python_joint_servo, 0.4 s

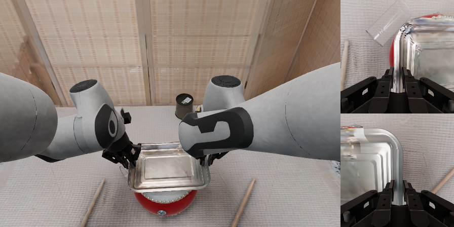R joints 7 -19 11 -159 9 141 -35, 356 -132 183, 0 4 -100, 0 -100 -4, 15. L joints -8 -17 -7 -159 -23 141 -42, 360 125 178, -3 -21 -98, 0 -98 21, 14. Camera -86 -2 834, 72 -2 -69, -3 -100 -1
right.servo_j([0.127, -0.332, 0.189, -2.780, 0.162, 2.464, -0.603])
right.gripper.move(0.015)
left.servo_j([-0.141, -0.296, -0.122, -2.771, -0.399, 2.466, -0.724])
left.gripper.move(0.014)

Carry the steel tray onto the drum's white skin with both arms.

right.servo_j([0.135, -0.290, 0.191, -2.764, 0.201, 2.485, -0.633])
right.gripper.move(0.000)
left.servo_j([-0.145, -0.313, -0.111, -2.797, -0.404, 2.501, -0.715])
left.gripper.move(0.000)
